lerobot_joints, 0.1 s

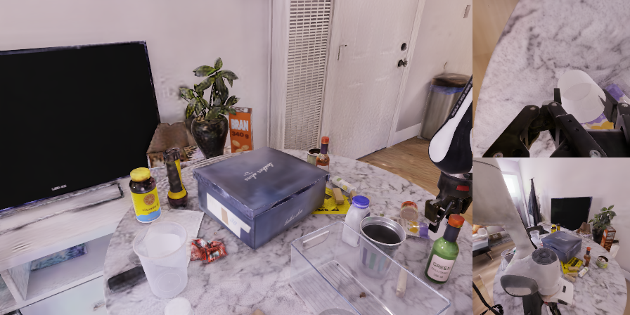R joints -27 24 -3 -150 20 175 -25, 334 -229 39, 0 0 -100, 44 90 0, 50. Camera 267 592 577, 65 -61 -45, -70 -71 -3
{"j1.pos": -27.3, "j2.pos": 23.7, "j3.pos": -2.8, "j4.pos": -150.5, "j5.pos": 20.3, "j6.pos": 174.9, "j7.pos": -24.8, "grip.pos": 57}

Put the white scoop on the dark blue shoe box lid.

{"j1.pos": -22.9, "j2.pos": 20.1, "j3.pos": -6.9, "j4.pos": -151.6, "j5.pos": 18.7, "j6.pos": 172.1, "j7.pos": -22.8, "grip.pos": 11}
